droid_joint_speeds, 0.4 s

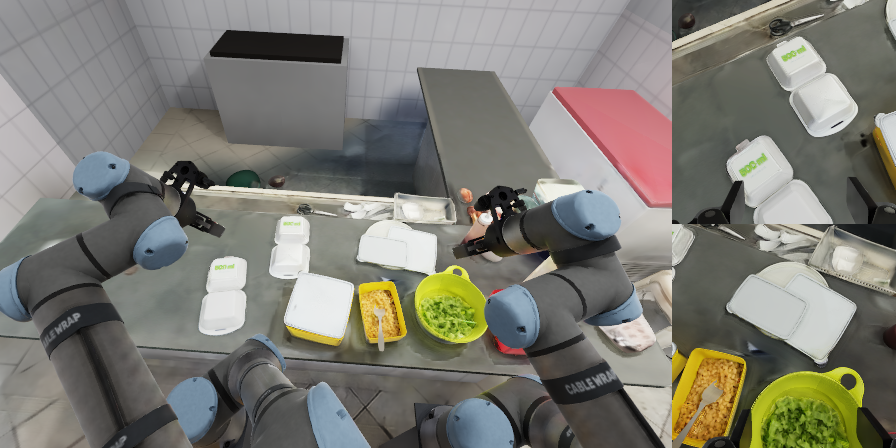R joints -66 -50 -119 -74 88 0, 353 -301 367, 42 15 -90, 39 -92 2, 73. L joints -45 -53 -114 -90 67 67, 368 337 371, 42 -14 -90, -40 -91 -5, 73. Camera -89 11 963, 64 2 -77, 6 -100 3

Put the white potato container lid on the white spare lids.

[0.33, -0.17, -0.25, 0.18, 0.19, -0.65, 0.17, -0.35, -0.20, -0.15, 0.03, 0.15, 0.86, 0.17]
